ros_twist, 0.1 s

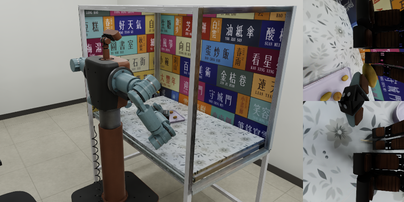R 312 -83 32, -42 -23 -88, -85 -23 47, 38, tips -73 -73 108, -78 -120 115, -56 -133 113, -14 -82 62, 5 -92 53. L 536 184 173, 48 -13 -87, 87 0 49, 13, tips -70 84 97, -73 117 109, -43 108 98, -12 83 62, 8 92 53. Camera -723 -1440 851, 56 76 -34, 81 -59 0

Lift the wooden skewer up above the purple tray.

right_twist: {linear: {x: -0.011, y: -0.058, z: 0.000}, angular: {x: 0.01, y: -0.02, z: 0.16}}
right_gripper: {position: 0.040}
right_thumb: {thumb_x: 0.000, thumb_y: 0.000, thumb_z: 0.000}
right_index: {index_x: 0.000, index_y: 0.000, index_z: 0.000}
right_middle: {middle_x: 0.000, middle_y: 0.000, middle_z: 0.000}
right_ring: {ring_x: 0.000, ring_y: 0.000, ring_z: 0.000}
right_little: {little_x: 0.000, little_y: 0.000, little_z: 0.000}
left_twist: {linear: {x: 0.000, y: 0.000, z: 0.000}, angular: {x: 0.00, y: 0.00, z: 0.00}}
left_gripper: {position: 0.011}
left_thumb: {thumb_x: 0.000, thumb_y: 0.000, thumb_z: 0.000}
left_index: {index_x: 0.000, index_y: 0.000, index_z: 0.000}
left_middle: {middle_x: 0.000, middle_y: 0.000, middle_z: 0.000}
left_ring: {ring_x: 0.000, ring_y: 0.000, ring_z: 0.000}
left_little: {little_x: 0.000, little_y: 0.000, little_z: 0.000}
